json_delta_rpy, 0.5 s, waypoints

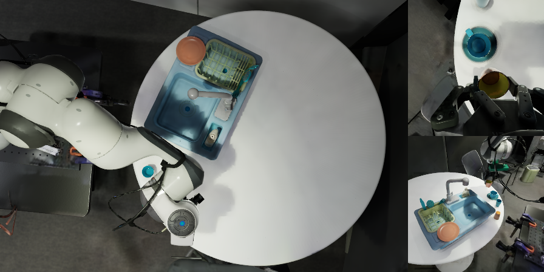R 541 -265 100, -1 2 -100, 71 71 0, 58. Camera 591 -130 1516, 0 7 -100, 100 7 0

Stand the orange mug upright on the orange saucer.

{"arm": {"position": {"x": -89.4, "y": 184.1, "z": 55.8}, "rotation": {"roll": -1.2, "pitch": -1.0, "yaw": 1.1}, "grip": 0.22}}
